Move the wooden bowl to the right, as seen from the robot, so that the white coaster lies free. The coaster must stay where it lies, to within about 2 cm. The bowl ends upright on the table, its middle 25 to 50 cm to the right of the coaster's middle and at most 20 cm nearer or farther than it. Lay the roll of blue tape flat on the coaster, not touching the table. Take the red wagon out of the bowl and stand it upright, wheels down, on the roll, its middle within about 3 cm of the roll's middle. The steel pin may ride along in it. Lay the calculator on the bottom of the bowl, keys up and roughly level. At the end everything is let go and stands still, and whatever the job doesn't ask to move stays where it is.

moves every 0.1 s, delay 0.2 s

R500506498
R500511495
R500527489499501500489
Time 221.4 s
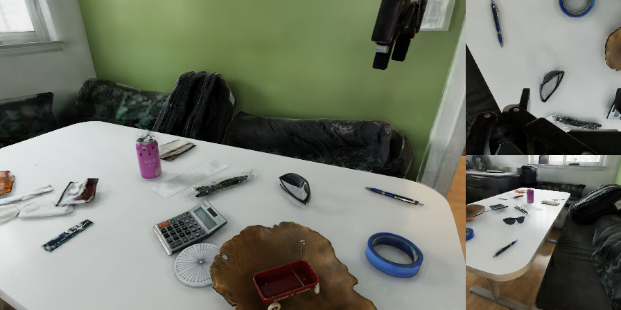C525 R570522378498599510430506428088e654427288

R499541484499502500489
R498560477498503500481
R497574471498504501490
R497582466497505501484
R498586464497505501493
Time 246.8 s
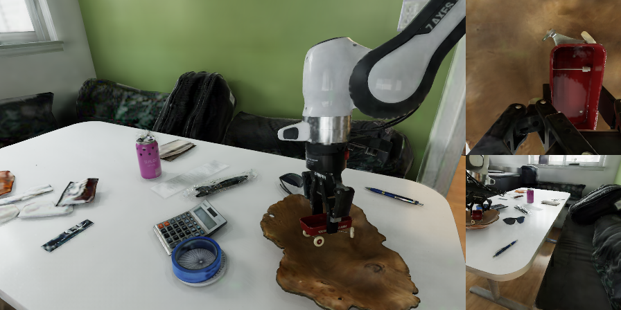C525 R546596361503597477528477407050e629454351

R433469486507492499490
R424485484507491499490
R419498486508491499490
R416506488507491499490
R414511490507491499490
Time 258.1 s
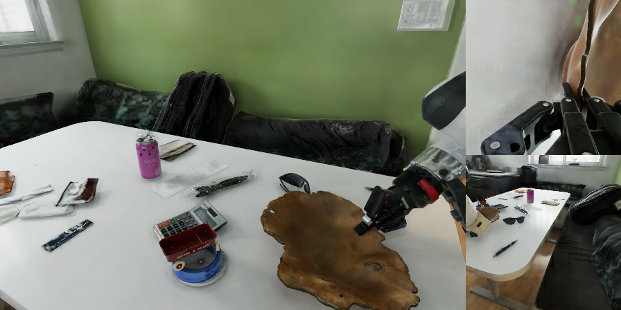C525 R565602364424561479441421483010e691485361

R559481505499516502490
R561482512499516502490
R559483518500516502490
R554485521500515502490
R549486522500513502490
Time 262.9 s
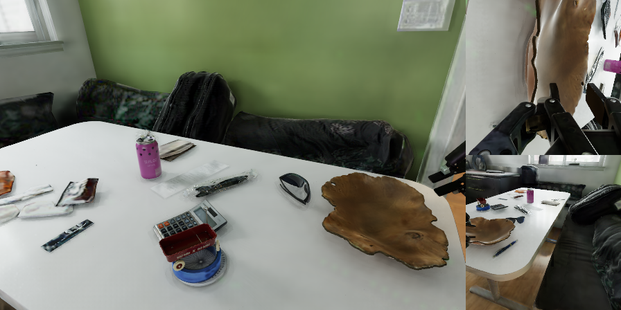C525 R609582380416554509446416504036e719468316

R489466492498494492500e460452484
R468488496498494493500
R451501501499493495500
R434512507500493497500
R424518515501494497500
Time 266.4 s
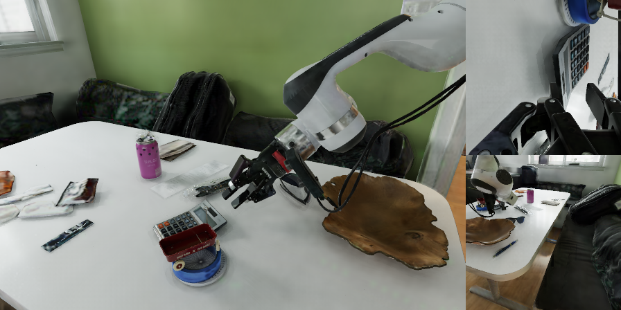C525 R496595384424559475445420477036e631490371

R502499499
R502499499
R502499499
R502499499
R501499499
R501499498
R501499498
R500499498
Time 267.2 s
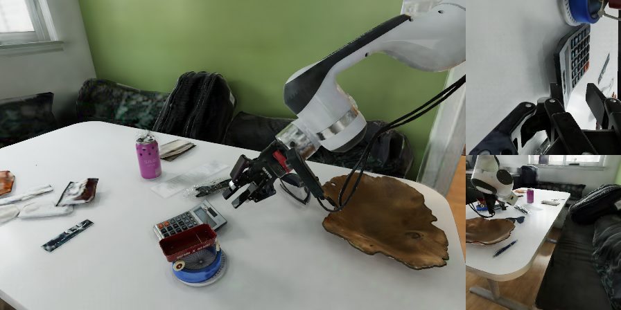C525 R497595384424559475445420476036e631490371

hold
hold
hold
hold
hold
hold
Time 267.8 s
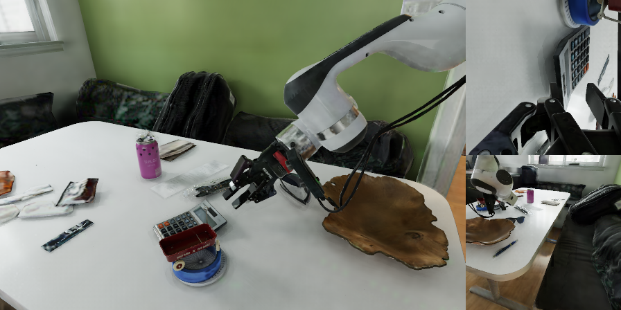C525 R497595384424559474446419477036e631490371

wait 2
R496504499500500500505
R491508497500500500505
R483515494500500500505
R475521492
R472523495
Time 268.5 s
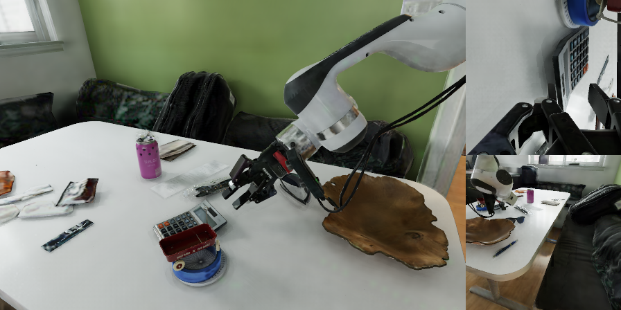C525 R496595383424559474446419477041e631491371

R473524499
R481520504
R487515507
R492511509
R495508509
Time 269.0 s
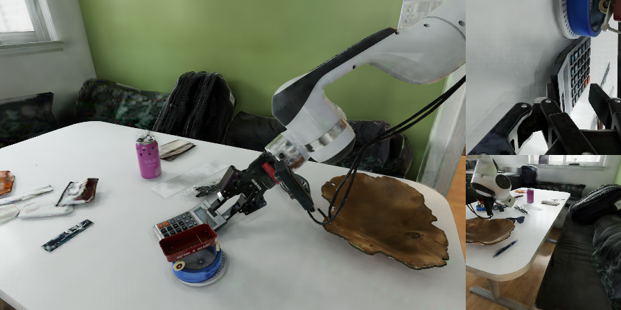C525 R490600379424558472447419477042e626495370

R495508508
R496508507
R496508505
R496506503
R495503501
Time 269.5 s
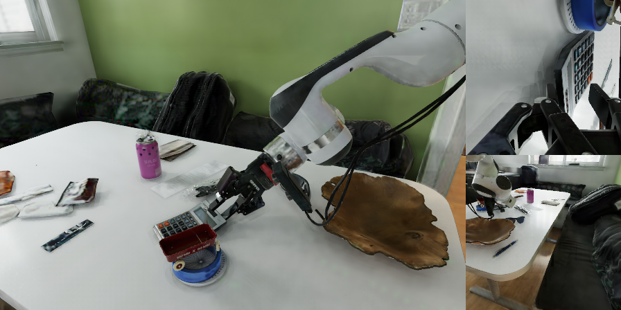C525 R489601380423558473446419477042e624497370

R493501499
R492499498
R490499497
R490499497
R491499497
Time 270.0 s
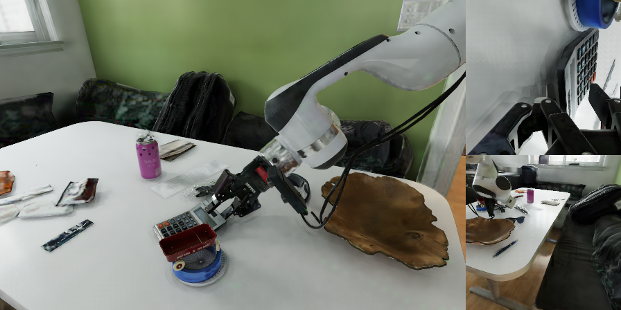C525 R486602380423559474446419476042e622498369

R494499499
R497499500
hold
hold
R501498500
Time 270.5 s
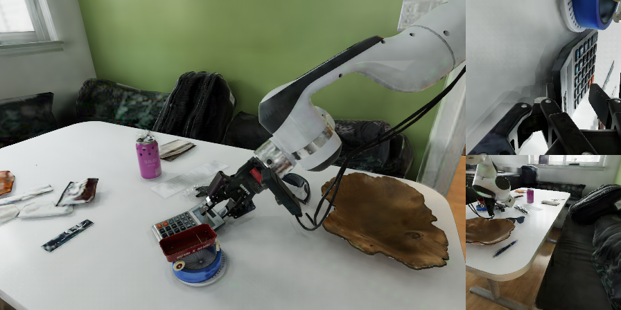C525 R484603379423559474446419474042e619499368

R501498500
R501500499498500500460
R501501499499499500460
R501501499499499500461
R500500499499499500471
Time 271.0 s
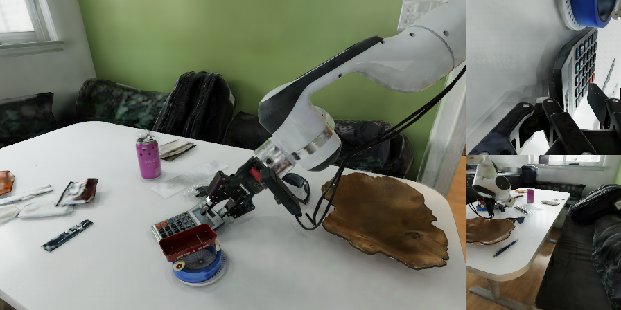C525 R484603379423559474446419476034e619499368

R499499499499499501481
R500499498499499501481
R498494499499499501481
R496488499
R494474500
